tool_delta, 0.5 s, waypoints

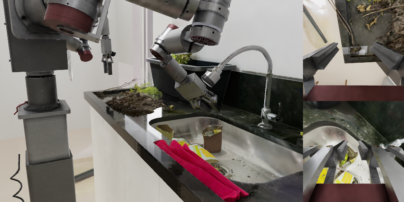R 242 281 1003, 63 67 40, 76 -40 -51, 27. L -249 206 1499, 4 100 -2, 39 -3 -92, 82. Camera 326, 0 24 97, 100 0 0

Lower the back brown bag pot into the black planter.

R467449499514479521501 L500500500500500500500
